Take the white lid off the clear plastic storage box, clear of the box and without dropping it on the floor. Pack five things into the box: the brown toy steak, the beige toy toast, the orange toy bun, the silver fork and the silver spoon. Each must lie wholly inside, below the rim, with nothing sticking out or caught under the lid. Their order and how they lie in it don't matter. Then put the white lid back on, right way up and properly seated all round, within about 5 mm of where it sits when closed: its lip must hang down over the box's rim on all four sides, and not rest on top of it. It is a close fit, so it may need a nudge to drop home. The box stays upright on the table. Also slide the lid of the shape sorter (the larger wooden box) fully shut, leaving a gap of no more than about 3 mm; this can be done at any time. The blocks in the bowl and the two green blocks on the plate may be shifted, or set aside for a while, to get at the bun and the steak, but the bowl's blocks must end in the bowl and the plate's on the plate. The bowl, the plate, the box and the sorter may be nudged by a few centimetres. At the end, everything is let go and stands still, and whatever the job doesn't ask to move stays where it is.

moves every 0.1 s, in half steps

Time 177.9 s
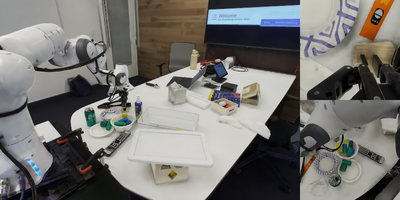C526 R448657524498600502495498600017e417532426

R521510488496498496500
R528510485496496496500
R534510483496494496500
R536510482496494496500
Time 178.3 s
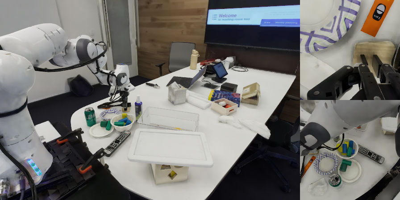C526 R451657524498600502494498600017e417532426

R536510482496492498500
R534510481496492498500
R532510483496492498500
R530510483496492498500
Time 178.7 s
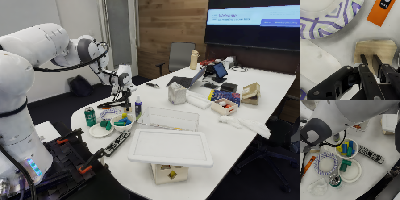C526 R455657522499600502491498600017e419532425

R528510483496492498500
R528510485496492498500
R528510485496492498500
R528510485496492498500
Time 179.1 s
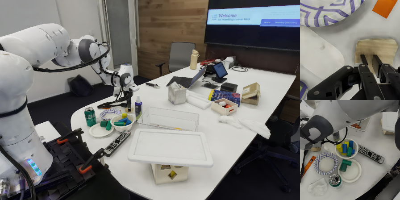C526 R458657521499600502488498599017e421532425

R520510486496494498500
R513510487496496498500
R507510489
R505510490
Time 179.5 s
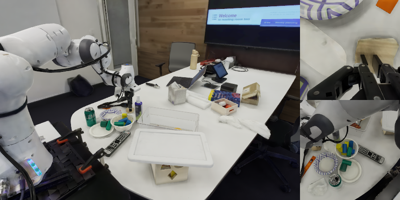C526 R460657521499600502487498599017e421532424

R505486490498498498516
R505462490500498498516
R501434492504500498513
R497408494504502498500
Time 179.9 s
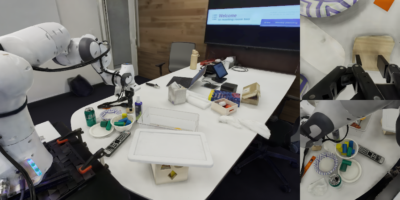C526 R460656521500600504487496599033e421531424

R467414507506504499500
R438430518506504499500
R436456511504504498500
R426478516502506498500
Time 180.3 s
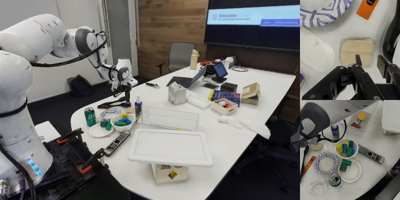C526 R456647526500600508488492599033e419522425

R425488522504508498500
R439490522504508496500
R441492526504508496500
R447494525504508496500
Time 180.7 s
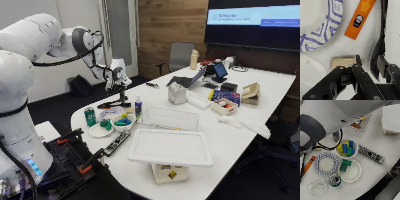C526 R444646530500599510490490599033e414522426

R453496525504508496500
R461496524504508496500
R469498523504506496500
R477498524504506496500
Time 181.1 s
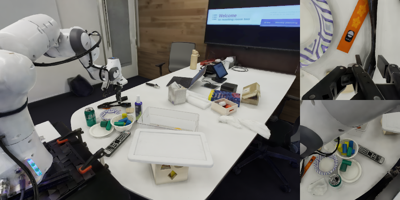C526 R438646533501599512491488599033e411522427

R482498522504506496500
R486496521504506496500
R486496519502506496500
R486496519502504496500
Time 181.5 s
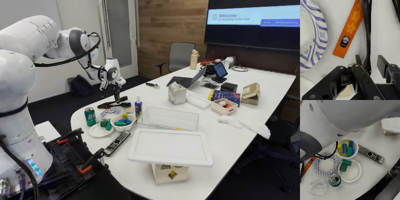C526 R435647535501599513492487599033e410523427

R484496518502504496500
R488496517502504496500
R493496513
R499496510
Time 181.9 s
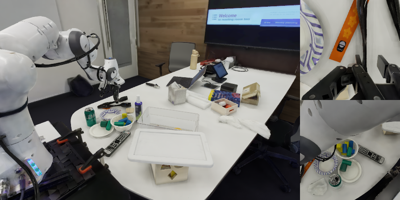C526 R433647536501599514493486599033e409524427

R501494508
R503494506
R501494506
R500496504
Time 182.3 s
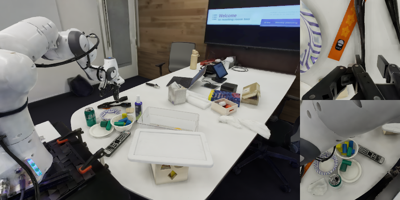C526 R433646537503599514493486599033e408525427

hold
hold
hold
hold
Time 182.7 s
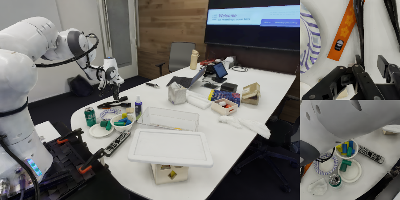C526 R433646537503599514494486599033e407525427

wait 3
R498518500
R500538498
R500550498
R500556498
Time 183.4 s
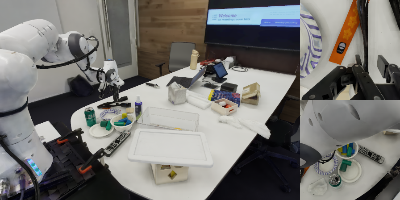C526 R433651536503599513494487599033e407528428

R502548498
R504538498
R506522497
R507510493
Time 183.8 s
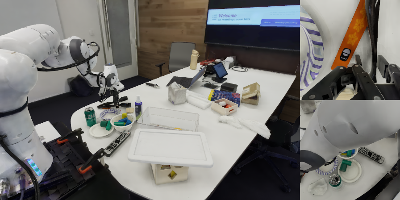C526 R433657535503599514494487599033e407532427

R507500489
R506498483
R502498476
R501496470
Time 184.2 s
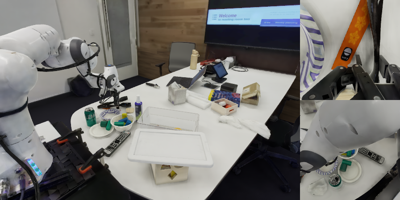C526 R434658535504599515494485599033e408533427

R499490472
R499486476
R496474481
R495464487
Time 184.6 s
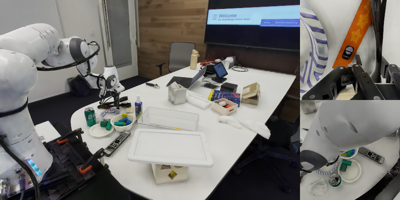C526 R434658534504599515495485599033e408531427

R495442489
R495424489
R498426482496490504540
R503434474494484503540
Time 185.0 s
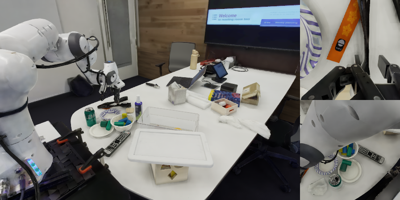C526 R435650536504598517494483598040e408526427

R508454465490468501540
R514470459488456501540
R519482458488448501530
R522486458488442501521
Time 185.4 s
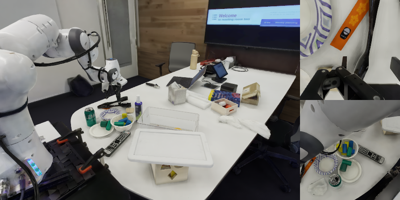C526 R437647535503599516478485596072e410522427

R522488460488440501512
R522486462488440501500
R520486466488440499500
R519484470488438499500
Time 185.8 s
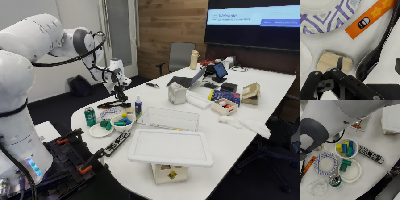C526 R443648531500599513449489585085e416522426

R519484472488438499500
R521484474490438499500
R525484476490438499500
R525486476490438499500
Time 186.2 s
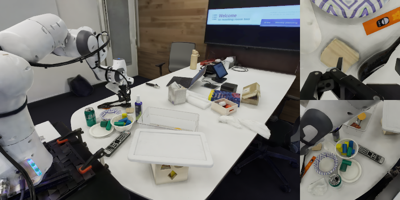C526 R447647528499600509426493567085e420522425

R524488478490440499500
R524490480490440497500
R526492483492438497500
R526496483492438497500
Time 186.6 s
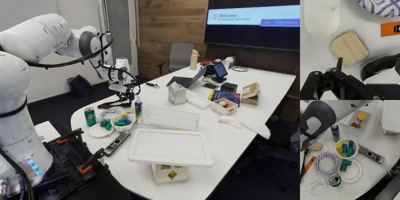C526 R452647526498600506410496544085e423522424

R526498483492438499500
R528498485492438499500
R526502487492438497500
R523504488492440497500
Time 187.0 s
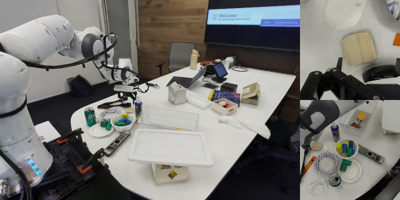C526 R457647523499600502401498517085e426524423

R513502493494456497500
R506506497496470500500
R502510496496482500500
R502512496496486500500
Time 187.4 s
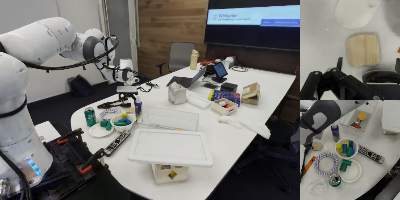C526 R458649522499600501400499504085e427526422

R504514496496490500500
R504514496496490500500
R504510498498492500500
R504504498498492500500
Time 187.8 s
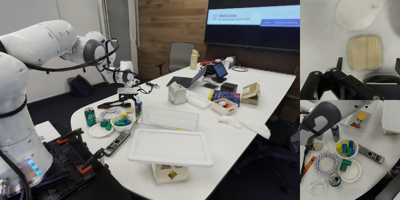C526 R459651522499600501400499503085e427528422

R502498500498492500500
R502494500498492500500
R500494500498492500500
R500494498498494500500
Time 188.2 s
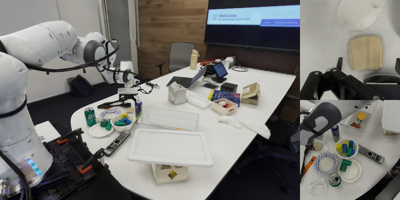C526 R459652522499600501400499502085e427529422

R500496498
R500496498
hold
hold
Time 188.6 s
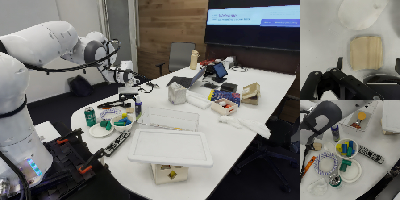C526 R459651522499600500400499500085e428529422

hold
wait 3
R498516498500488500500
R498532498498478500500
R498548500500480500500
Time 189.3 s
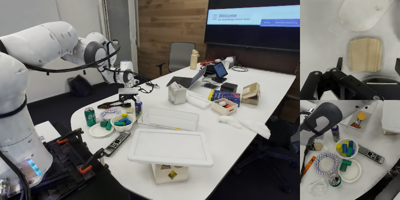C526 R459653521499600499400499494085e428531422

R500560502500488500500
R502558504
R503552508
R503532510
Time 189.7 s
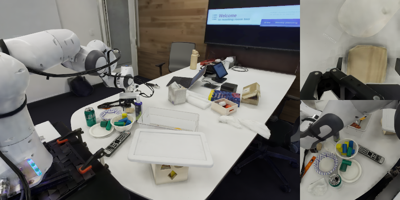C526 R459661520498600498400498490085e428538422

R503516512
R501504512
R499498512
R497500508
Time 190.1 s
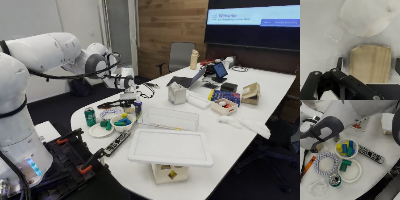C526 R459662521498600499400498490085e427541421

R495502506
R495502506500498500460
R498502504500500500460
R500500502500500500460
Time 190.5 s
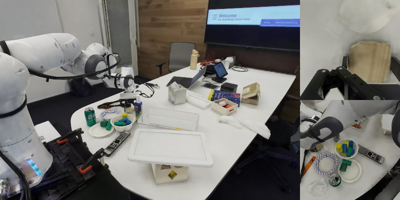C526 R459661522499600499401499490067e427542421

R498502496500500500460
R499506492500500500460
R499506492500500500460
R499506492500500500460
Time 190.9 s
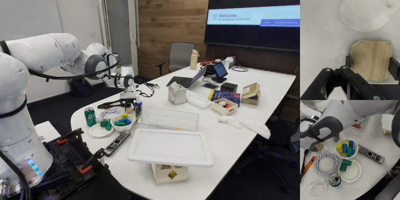C526 R459661523499600499401499490063e427542421

R499506492
R499506494
R499506492
R499506492
R499480492
R499456494
R499432492
R499410492
R499426488
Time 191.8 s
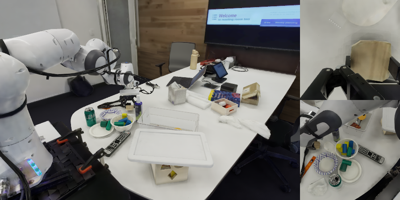C526 R459654525499600500401499489063e427536422

R498448480
R497474474
R497490474
R498494478
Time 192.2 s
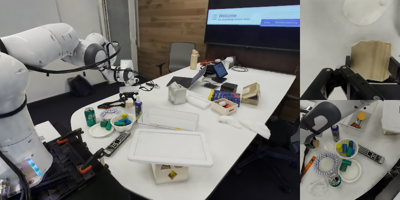C526 R459650524499600500401499488063e428531422

R500492482
R498494482
R492502479
R485514474
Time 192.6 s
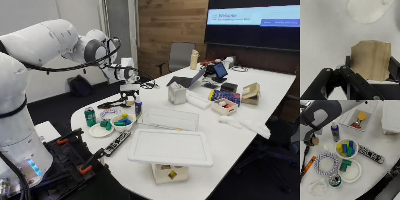C526 R461646524500600501401500490063e429527422

R482524476
R486524482
R493516491
R498506500
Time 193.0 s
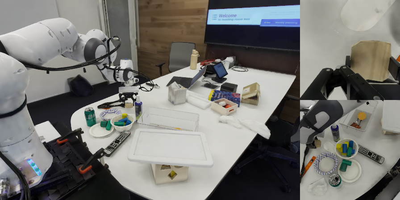C526 R459649521499600499401498490063e429526422

R501498506
R503498506
R503498506
R503498506
R503500506
R502500504
hold
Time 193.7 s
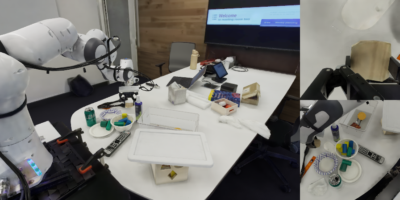C526 R459648522499600500401499490063e429526422

hold
R500504500
R500504500
R500504500
R500504500
R500478500500504500490
R500452500500508500490
R498408500500516500490
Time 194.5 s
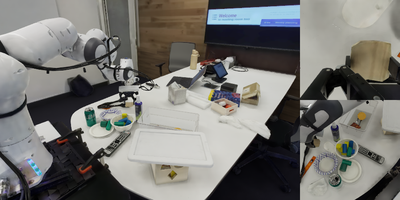C526 R459646523499600501400499492063e429524421

R499368494498522500490
R494340483496524502490
R491326475494526503490
R497330453494530503490
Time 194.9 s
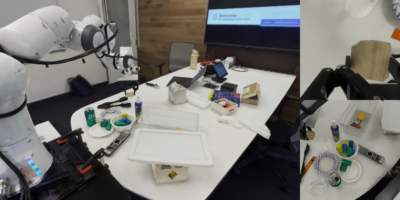C526 R461629526501600502400501502063e428515421

R504338438495532506490
R523380414495532506490
R537418397495530506490
R546446388495528506490
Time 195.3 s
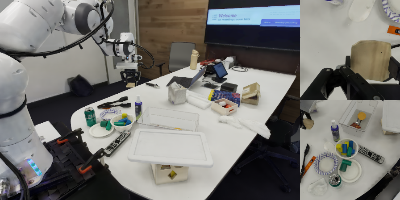C526 R466607520501600501402501518063e429497415

R530470407495520506490
R529482411497518506490
R531488413502518504490
R540492410502520504490
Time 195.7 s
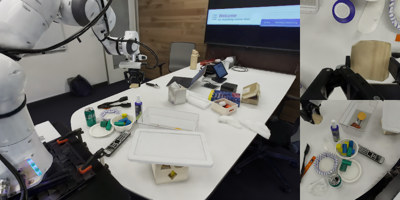C526 R472605511500600499403501525063e431491411

R530490423504516504490
R534488421504516504490
R537488417504516502490
R544488410504518502490
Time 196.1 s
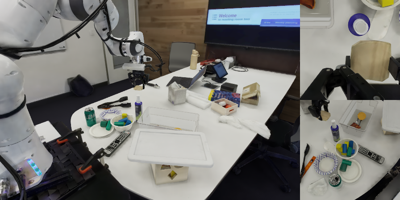C526 R481606501500600499405501532063e434487406

R532488425504516502490
R532488421504516502490
R535488419504516502490
R541488412504518502490
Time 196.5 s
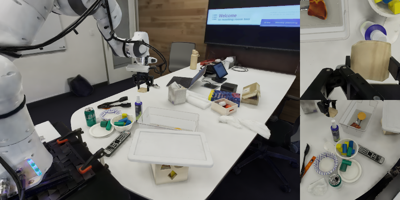C526 R489606492500600498408501539063e436483402

R532488425504516504490
R534488423504516504490
R536488421506516503490
R543488414506518503490
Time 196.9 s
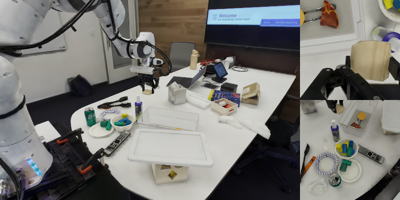C526 R497606483500600498411501546063e438481399

R532488427506514503490
R534488425504514502490
R536488423504514502490
R541488416506516503490
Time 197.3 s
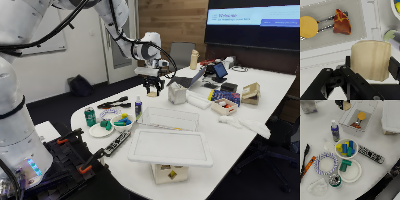C526 R504606474500600498415501552063e440479395

R530490429506512503490
R532498427506514503490
R534506425506516503490
R541514420506520503490
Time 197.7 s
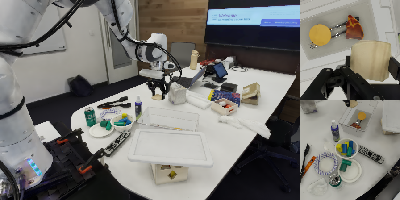C526 R512607465500600498419501559063e442479392

R529510435506516503490
R524530444506510501490
R517552455506506501490
R517574457506506501490
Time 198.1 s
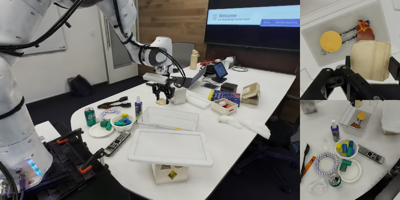C526 R517611457500600498422501563063e445480391

R512564465506504503490
R509572475506502503490
R506578483
R503586490
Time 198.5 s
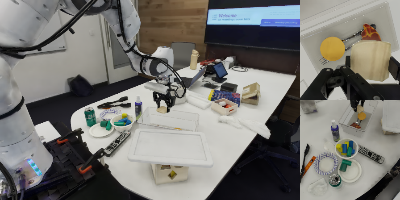C526 R517622454499600498423500563063e448485392

R505570494
R506574497
R510578499
R510584497
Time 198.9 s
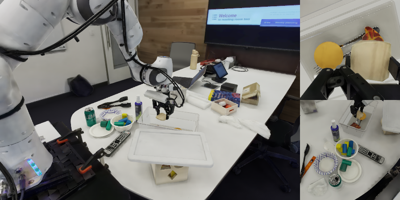C526 R517634454499600498423500563063e451492395

R510572497
R510566497
R512556497
R512548497
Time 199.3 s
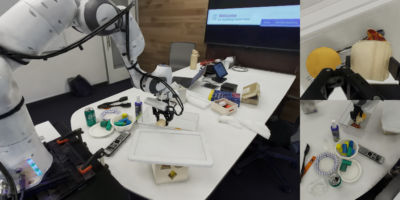C526 R516644454499600498423500563063e454499397

R512542497
R512532497
R512526497
R511522495
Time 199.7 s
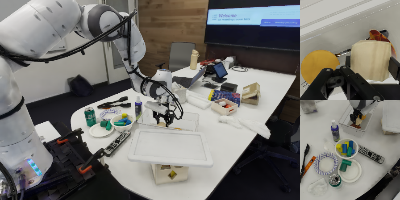C526 R517649454499600498423500563063e455503398

R511520495
R509520495
R509520495
R509520495
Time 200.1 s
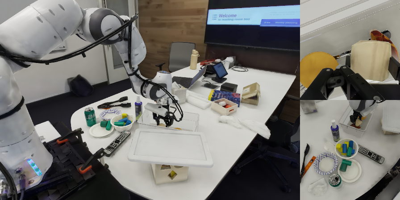C526 R517652454499600498423500563063e455506399

R509514493
R509508493
R511504493504502498514
R511500495504502498514
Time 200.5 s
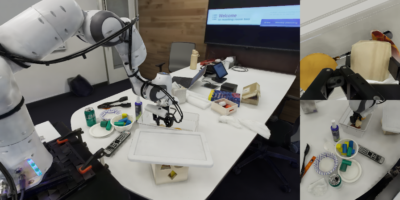C526 R517653454499600499423500563066e456507399

R509500493504502498514
R507500493504502500507
R503500492
R501500494
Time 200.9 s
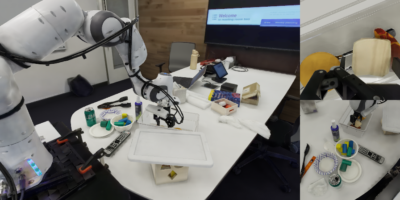C526 R518653454499600500423499564077e456507398

R496500496
R494500497
R494500499
R494498499
